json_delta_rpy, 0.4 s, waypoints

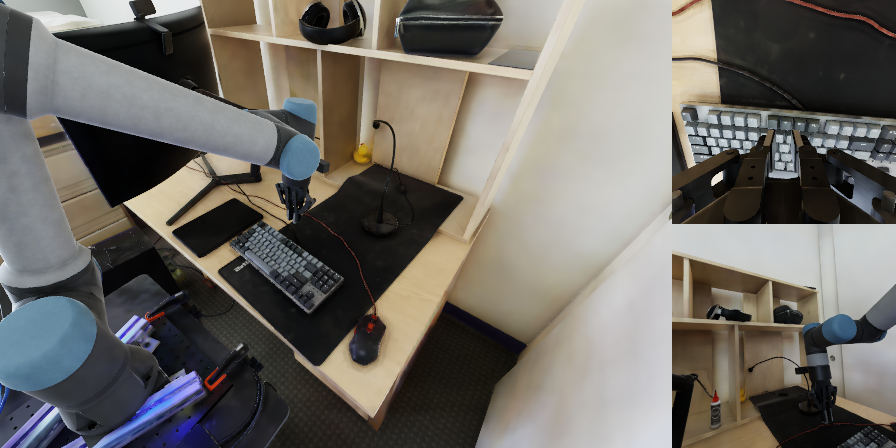R 512 -15 131, -17 5 -98, -3 -100 -5, 16. Camera 98 -462 620, 61 44 -66, 59 -81 0

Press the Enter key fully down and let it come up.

{"arm": {"position": {"x": -93.5, "y": -95.2, "z": -41.1}, "rotation": {"roll": -1.7, "pitch": 21.9, "yaw": -3.6}, "grip": 0.00}}
